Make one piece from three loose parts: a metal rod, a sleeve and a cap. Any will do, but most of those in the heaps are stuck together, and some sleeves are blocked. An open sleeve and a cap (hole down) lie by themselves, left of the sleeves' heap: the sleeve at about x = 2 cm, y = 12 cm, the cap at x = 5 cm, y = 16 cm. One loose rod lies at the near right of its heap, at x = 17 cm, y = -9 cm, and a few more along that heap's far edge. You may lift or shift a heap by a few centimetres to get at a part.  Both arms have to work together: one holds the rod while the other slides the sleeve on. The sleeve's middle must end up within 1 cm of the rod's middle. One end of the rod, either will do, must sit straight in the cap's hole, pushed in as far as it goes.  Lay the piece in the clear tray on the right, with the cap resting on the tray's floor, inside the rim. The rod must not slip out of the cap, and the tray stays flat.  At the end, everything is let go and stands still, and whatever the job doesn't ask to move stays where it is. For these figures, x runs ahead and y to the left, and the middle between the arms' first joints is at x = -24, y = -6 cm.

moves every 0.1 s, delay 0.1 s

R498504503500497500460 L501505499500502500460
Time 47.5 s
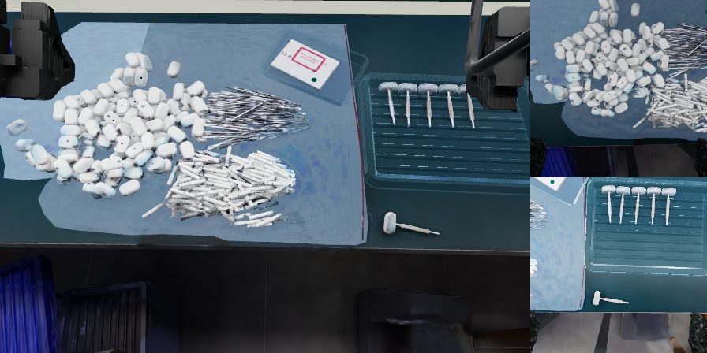C565 R555568303502589545600499497094 L443565307502587549600501494094

R496508506500494500460 L501509498500504500460
R491517512500486501460 L503520496500509500460
R485524518501479501461 L505524493502514500470
R478532525501470502470 L507530491504519499479
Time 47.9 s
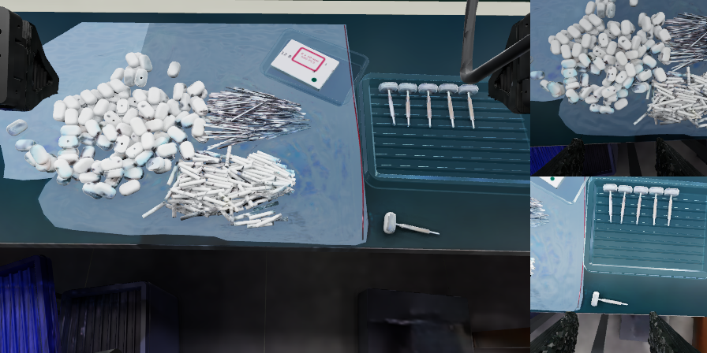C565 R555571304500590544600499502037 L443571306503589545600501491040

R473537531502463502489 L508533492505524499493
R470539535504459503500 L510536494506527499500
R468539536505457503500 L511538496507528498500
R467537536506457504500 L512538496507529498500
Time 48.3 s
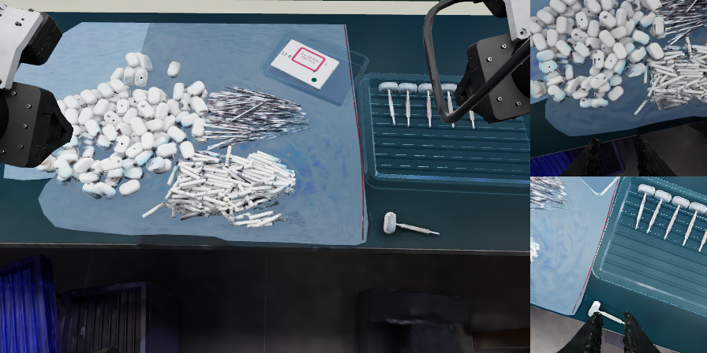C565 R550584312486591540595501532017 L444586302512590541596499473026

R466536536506456504500 L512536496508530498500
R466537534505456504500 L512536496508530498500
R466539531505456504500 L512537495508530498500
R466537530505456505500 L513537495508530498500
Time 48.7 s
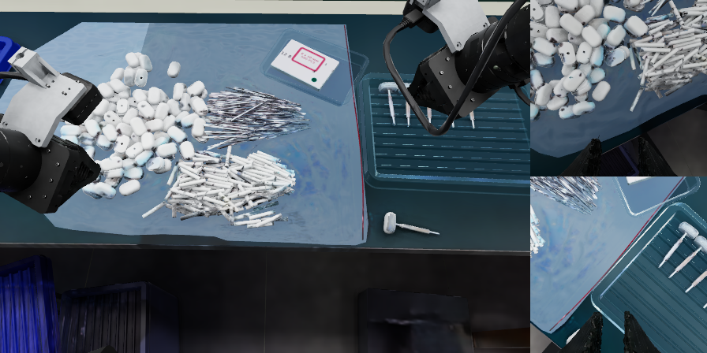C565 R543598322470590531575502566017 L445602299523590536587498450026

R466534531506457505500 L513538495508529498500
R467530532507457506500 L512539495507527497500
R466529531506457506500 L511541495505525497500
R466530526505461506500 L509538497505521496500
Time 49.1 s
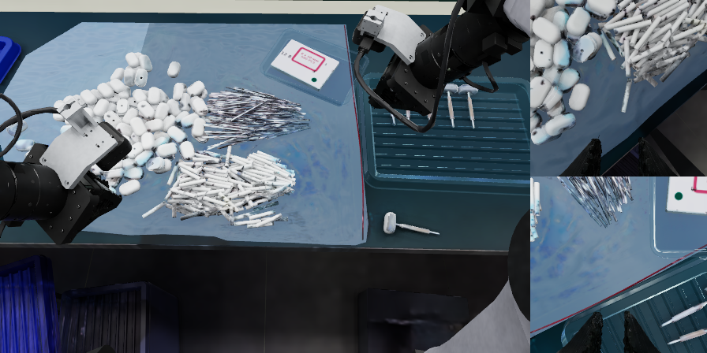C565 R536613333459590517544503590017 L448616296532589531572499430026

R465531520503464506500 L508535499505517496500
R466530508501472506500 L507529501505512496500
R468529502499478506500 L506524501504508497500
R473523496498486506500 L506518502504505496500
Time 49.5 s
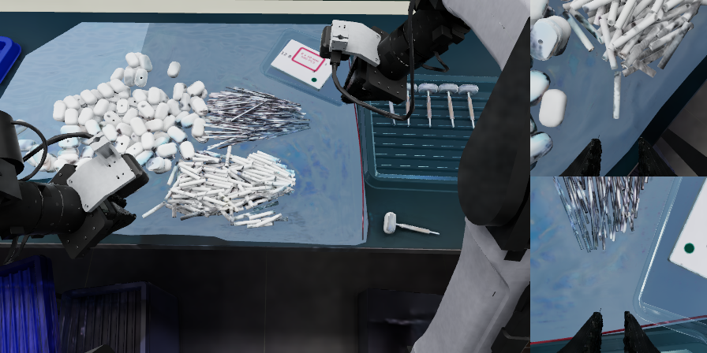C565 R528625341455589507514499599017 L448628295536589528561500421026

R478520498499492506500 L506514501503503496500
R483513498499495506500 L506510500502502496500
R486512495498497505500 L506506499501501495500
R488511492496497505500 L507503497500501495500
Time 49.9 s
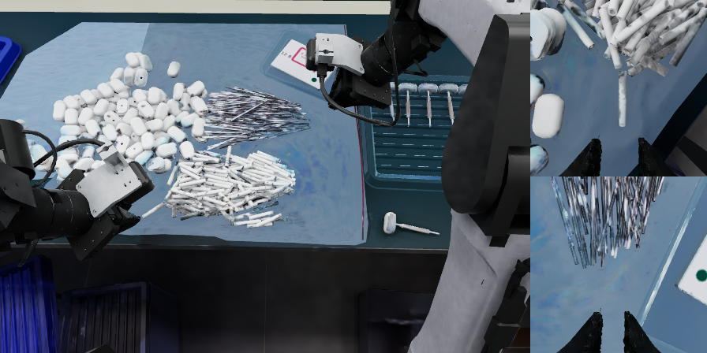C565 R525629343454589506506496600017 L448632296536589529559503419026

R488510490495498505500 L508502496499501495500
R488508489495498505500 L508502494499501494500
R488507488494498505500 L508501494498501494500
R488507488494498505500 L509501493498501494500
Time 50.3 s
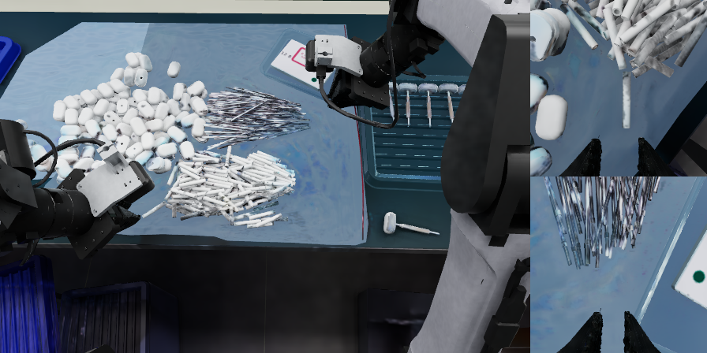C565 R525630343454589507506495600017 L448633296535588531559504419026

R488505489494498505500 L507501495498501495500
R490505489494498505500 L506501495499501496500
R493505490495498503500 L504501496498501497500
R497502491496499502500 L503500496
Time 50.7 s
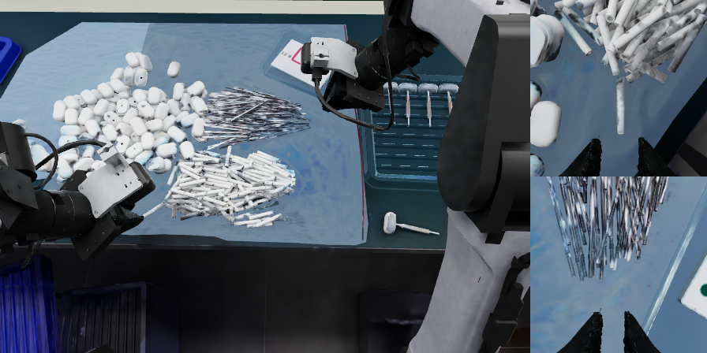C565 R522632343451587505505497600017 L449633296539587530559502419026

R499500492497499501500 L501500497
R500500495 L500499498
R500499497
hold
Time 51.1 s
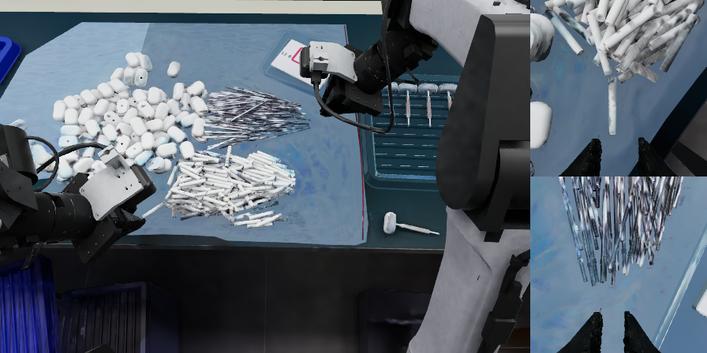C565 R522632341450586502504500600017 L450633295540587529558500419026

hold
L499499502
L499498502
L498498503
L499499502
L499498502
L499498502
L499498502
L499499502
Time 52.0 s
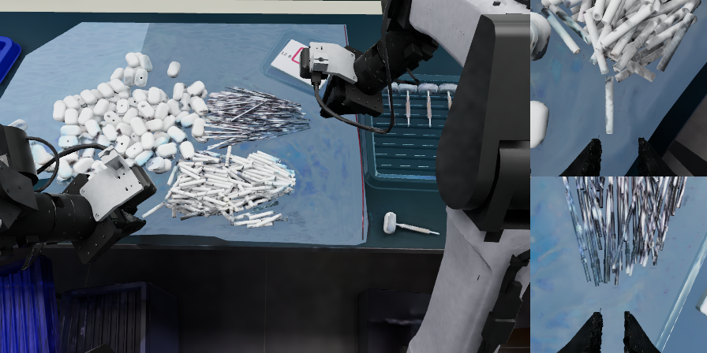C565 R521632340450586501504501600017 L450633295541587528558499419026

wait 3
R499501501 L501500502
R497502500 L502501504
R494504499 L504501506
R492505499 L504502508
R494505500 L504502508
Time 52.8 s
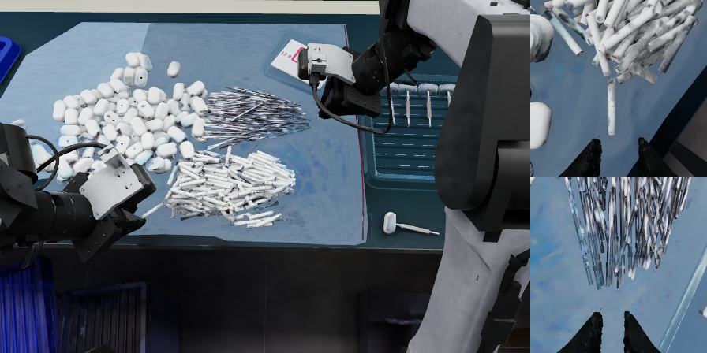C565 R520633339450586500503501600016 L450633295541587528558499419026

R495503503502502500500 L503502509501498501500
R495503504502503500500 L503502510502498502500
R495503504502504500500 L503502510502498502500
R494502505502503500500 L503503509
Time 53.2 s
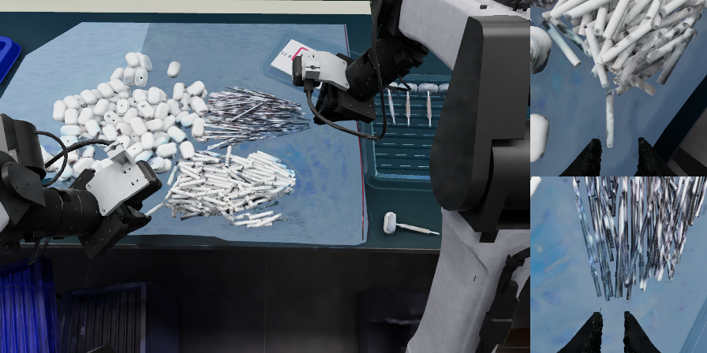C565 R519634338450586499502503600016 L452633296541587528558499419026

R494501505503503500500 L502504509
R496499506503503500500 L501504507
R498498506503503500500 L499504505
R499496507503503500500 L498504504
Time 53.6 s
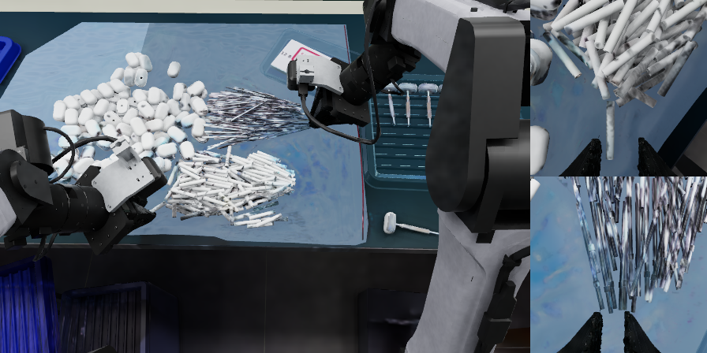C565 R517636337450586498502503600016 L454633297542586528559498419026

R500496507503503500500 L498504503
R500496506503503500500 L498504503
R500496506503503500500 L498504503
R500496505503502500500 L498504502
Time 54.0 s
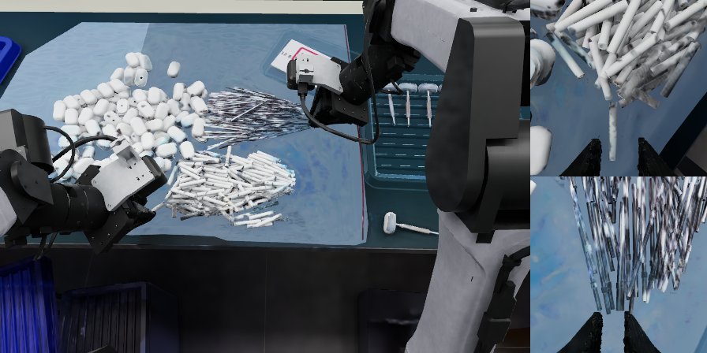C565 R517636338450586499503503600016 L453633298541587529559499419026

R500495504503501500500 L499504501
R500494503 L500503499
R500494502 L501502498
R500493502 L501502498
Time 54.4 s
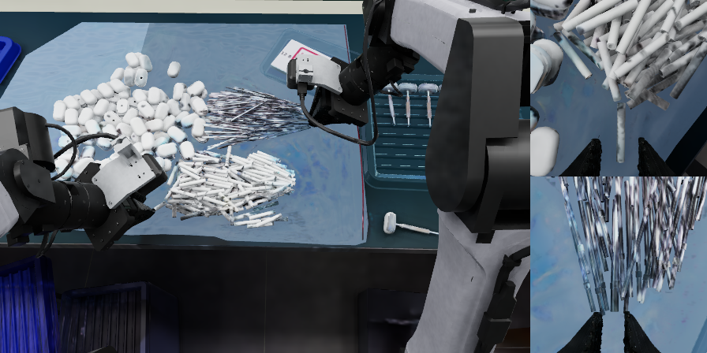C565 R517637339450586501505502600016 L453634299539587530560501420026

R500494501 L501502497
R500496500 L501502497
L501502497
L501501498
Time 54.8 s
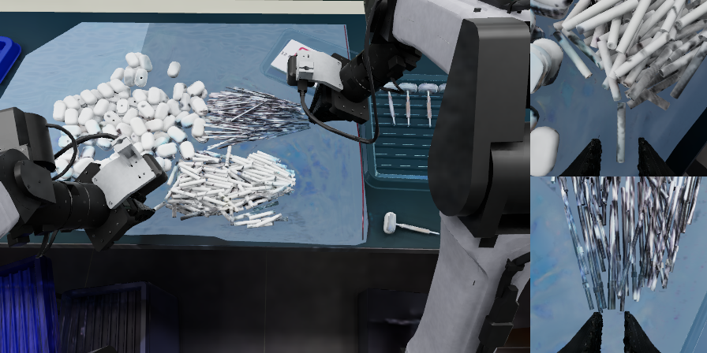C565 R517635339450586502505500600016 L453634299539587530560501420026

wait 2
R499503499
R498505499
R496507499
R495508500
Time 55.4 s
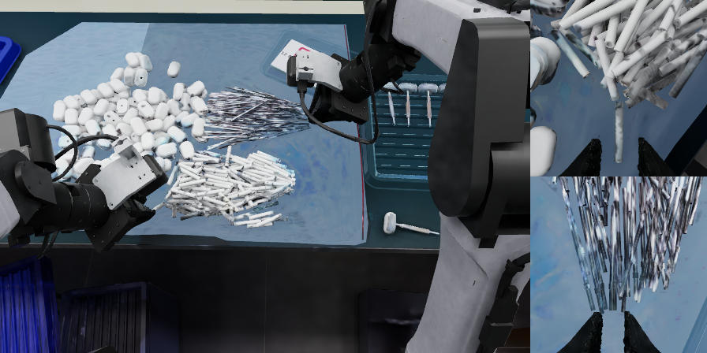C565 R517635339450586502504500600016 L453634299539587530560501420026

R496507501
R498506501
R500507501
R500508501
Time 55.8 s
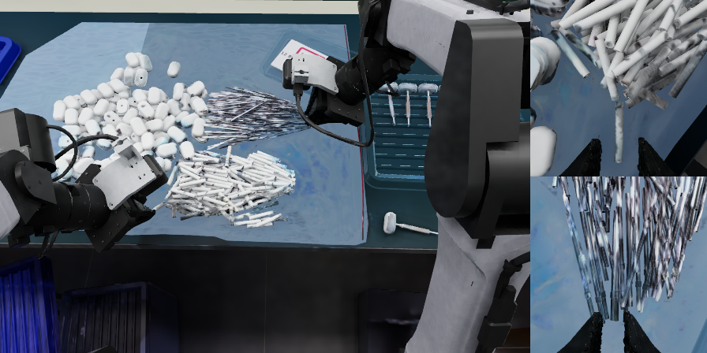C565 R515636339450586502504500600016 L453634299539587530560501420026

R501510501
R501511501
R501512500
R502513500
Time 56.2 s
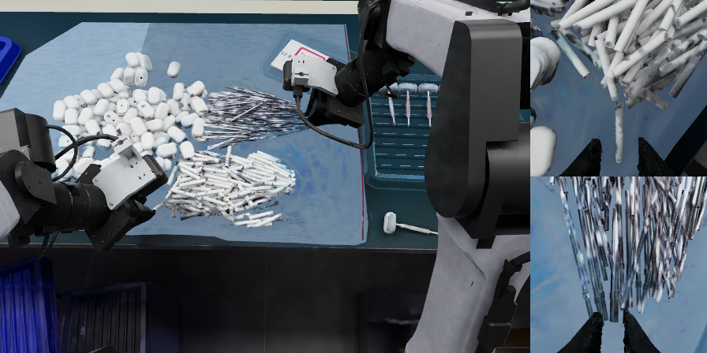C565 R515637339450586503504499600016 L453634299539587530560500420026

R501512500
R501511500
R501510499
R501510499
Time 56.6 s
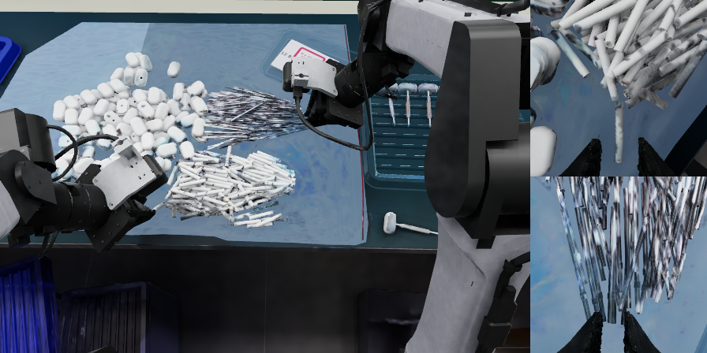C565 R515637339450586504504498600016 L453634299539587530560500420026

R501510499
R501510499
R501510499
R501509499
R501509498
R500500500500500500500
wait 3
L501502500
R500499500 L503504501
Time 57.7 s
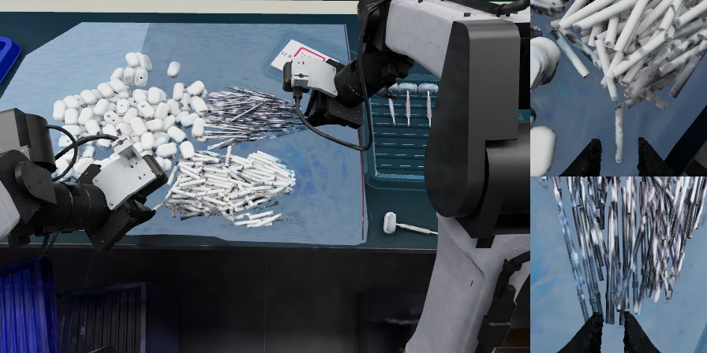C565 R515638339450586504504498600016 L453634299539587530560500420026

L503507500500501500500
L502509500
L499507501
L498507501
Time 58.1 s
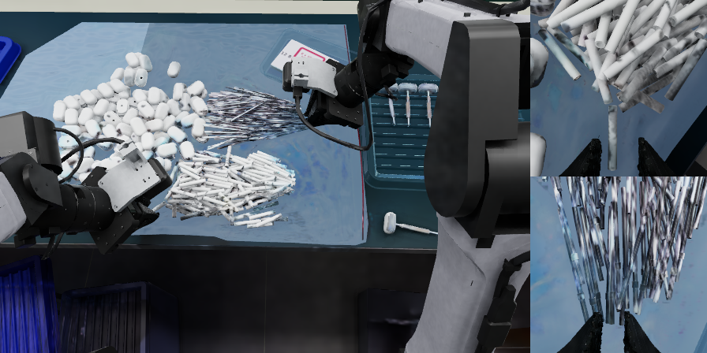C565 R515638339450586504504498600016 L454636298540587528559499419026

L498507501
L498506501
L498505501
L497505501
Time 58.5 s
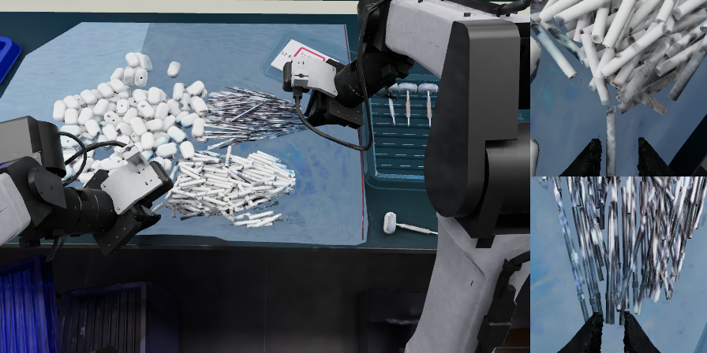C565 R515638339450586504504498600016 L454638298540587528559499419026

L497505500
L498505498
L498505497
L498505497
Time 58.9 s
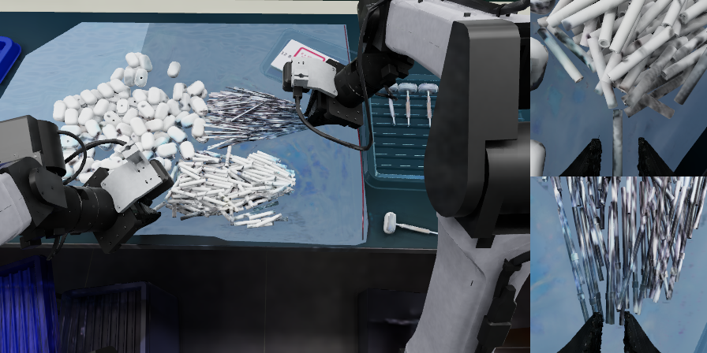C565 R515638339450586504504498600016 L454638299540587530558501419026

L498505497
L498505497
L498505496
L498505496
L499505496
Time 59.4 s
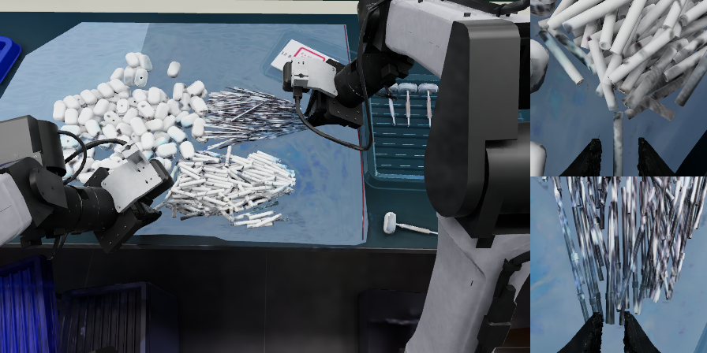C565 R515638339450586504504498600016 L454638300541586530558501419026

L498505495
L498505495
L498503496
L499502497
L499501498
L498499500
R500499500500500500484 L497499500498500501475
R500499500500500500484 L497499501498499501475
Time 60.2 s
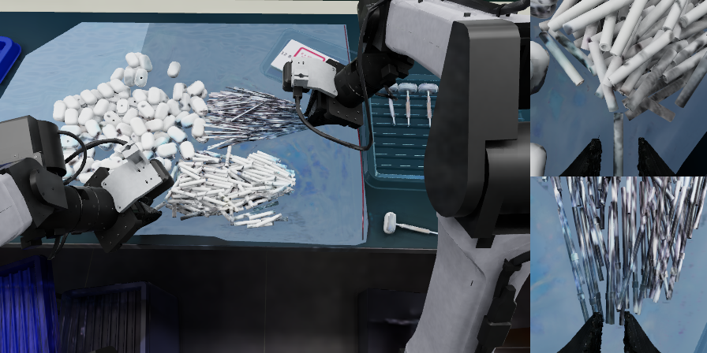C565 R515638339450586504504498600010 L454638300541586530558501419018

L497499500498499501491
L497499500
L497499500
L497499500
L497499500
L497499500
L497499500
L497499500
L497499500
L497499500
L497499500
L497499500
L497499500
R500497501 L496494499
R500494501 L495489499
R500486501 L495477498
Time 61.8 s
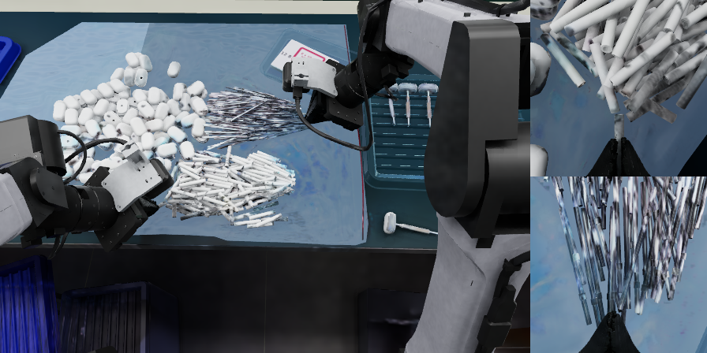C565 R515638339450586503504498600001 L454638300541586531558501419006

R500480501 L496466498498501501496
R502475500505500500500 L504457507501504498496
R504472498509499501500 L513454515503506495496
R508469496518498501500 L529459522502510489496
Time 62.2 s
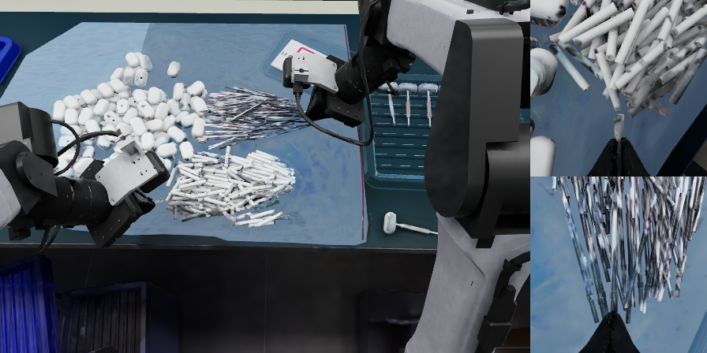C565 R515635339450586503504499600001 L454632300541587528557499418006

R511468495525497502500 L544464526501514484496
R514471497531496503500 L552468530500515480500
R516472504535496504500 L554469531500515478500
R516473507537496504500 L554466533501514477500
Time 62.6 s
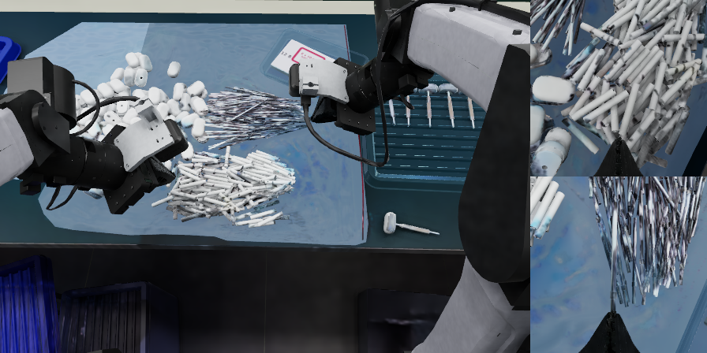C565 R518629333449585516502483599001 L465625308554581521544494410000

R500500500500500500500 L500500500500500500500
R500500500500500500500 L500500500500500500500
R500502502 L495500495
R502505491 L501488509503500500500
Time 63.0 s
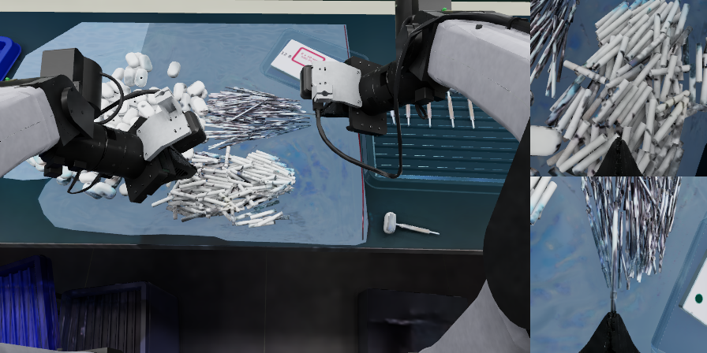C565 R520626334448582525502472596001 L471627310561578515538488408000

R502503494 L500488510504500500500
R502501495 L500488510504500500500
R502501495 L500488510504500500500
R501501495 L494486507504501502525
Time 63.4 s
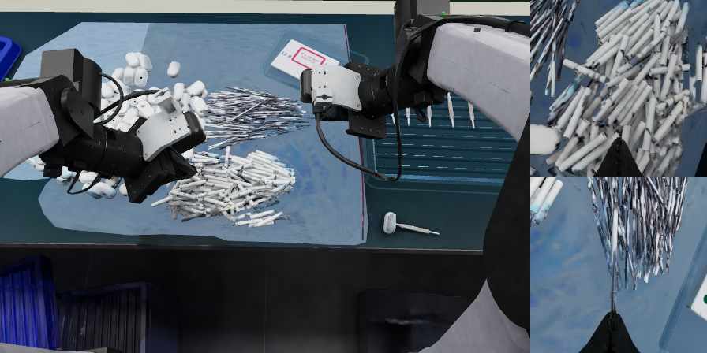C565 R520627333448582523502474596001 L471627310561578515538488408000

R501500497 L489486503505502503525
R501497500 L476486492505505507517
R501495502 L465486481504507511500
R501495503 L457485477505509513500
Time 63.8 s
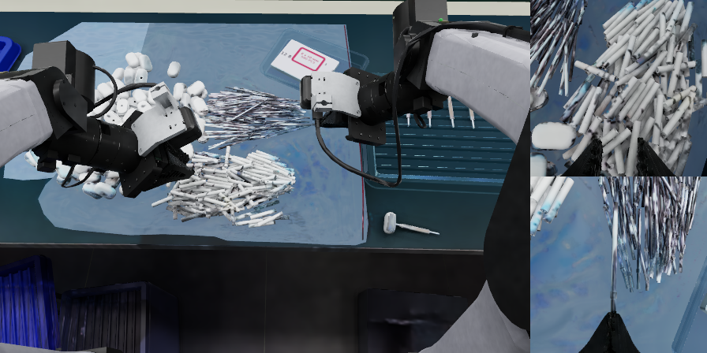C565 R520628331448583522502475597001 L467625311559579516536492407025

R500497503 L457485475506510514500
R500499502 L469497478504510512500
L479507481503508509500
L490511486501506506500
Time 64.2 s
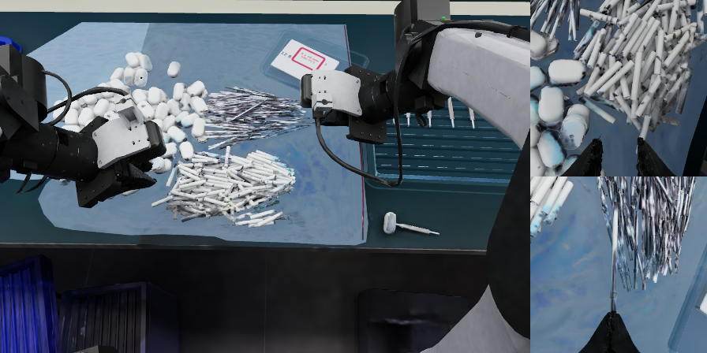C565 R520627331448582523502474597001 L456623307550585518530502405025

L494514487500503503500
L496509492
L496505495
L496503496
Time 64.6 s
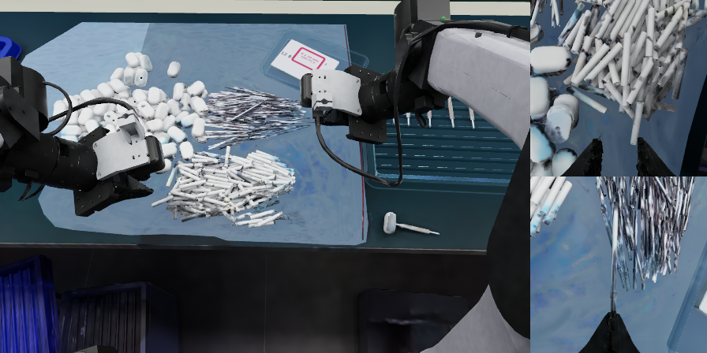C565 R520627332448582523502474597001 L454626305548586516527503404025

L497503495
L497503494
L497503494
L498502494
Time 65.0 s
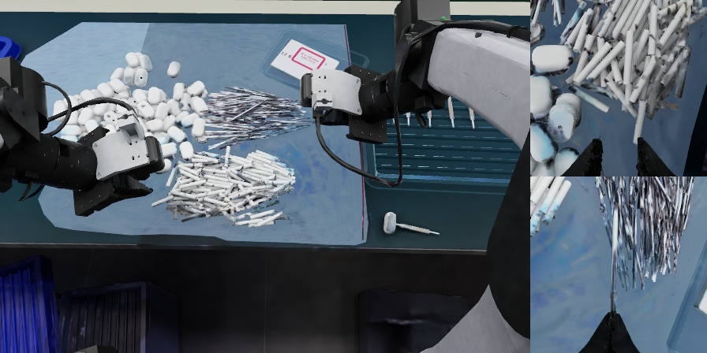C565 R520627332448582523502474597001 L454627305548586517526504404025

L499500497
L500499498
L500498499
L500498499
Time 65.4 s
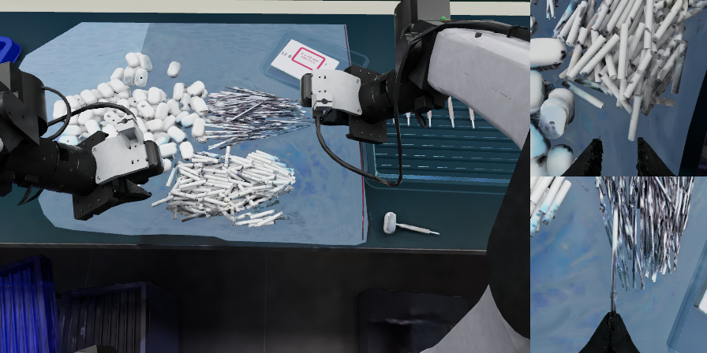C565 R520627332448582523502474597001 L454627304548586516527503404025

L500498499
L500498500
hold
hold
